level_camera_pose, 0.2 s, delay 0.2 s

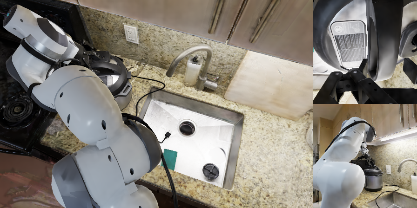R -241 684 522, 44 88 19, -4 -19 98, 55. Camera 1114, 0 89 45, 100 0 0
R440671381544588519496481598055

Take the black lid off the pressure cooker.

R440672381543588521495479598056
